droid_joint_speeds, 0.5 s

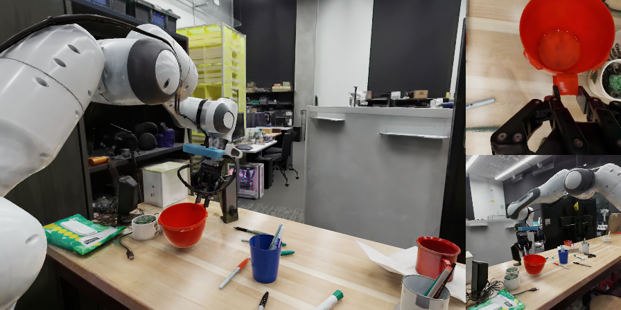R joints 10 40 3 -75 6 96 7, 625 164 114, -36 6 -93, -4 100 8, 30. Camera -50 -390 437, 83 53 -19, 54 -84 0

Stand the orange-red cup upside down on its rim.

[-0.18, -0.84, 0.17, -1.11, 0.32, 1.06, -1.44, 1.00]
